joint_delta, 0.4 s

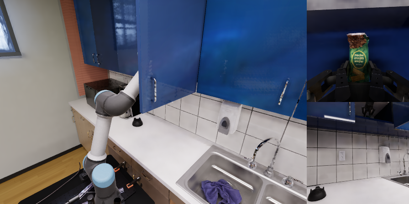R joints -184 -71 29 -89 -91 1, 673 87 690, 66 -6 -75, -9 -100 0, 36. Camera -235 -624 872, 65 65 -38, 71 -71 0

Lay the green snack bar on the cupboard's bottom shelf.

R499490525485500500464
